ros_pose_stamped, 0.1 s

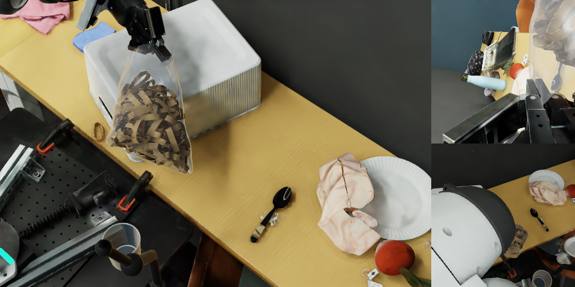R 502 -65 296, -22 -94 -26, -29 32 -90, 5. Camera -137 -742 1287, 44 37 -82, 64 -77 0
pose: {position: {x: 0.5019, y: -0.0646, z: 0.2962}, orientation: {x: 0.053, y: -0.793, z: 0.581, w: 0.177}}
gripper: {position: 0.0049}

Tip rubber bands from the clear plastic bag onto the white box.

pose: {position: {x: 0.5320, y: -0.0511, z: 0.2881}, orientation: {x: 0.117, y: -0.704, z: 0.625, w: 0.318}}
gripper: {position: 0.0000}
